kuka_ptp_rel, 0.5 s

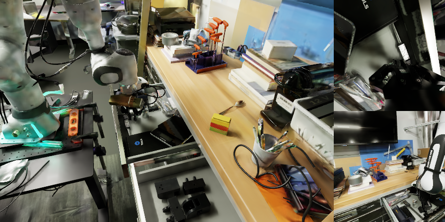R joints 1 19 1 -155 -3 174 -63, 389 19 219, -1 0 -100, -92 40 1, 26. Camera 363 -742 859, 20 75 -63, 97 -25 0

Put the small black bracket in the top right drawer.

PTP_REL {A1 -4.05, A2 -11.96, A3 -3.88, A4 0.91, A5 2.48, A6 -11.74, A7 -3.48}
GRIP(0.2)
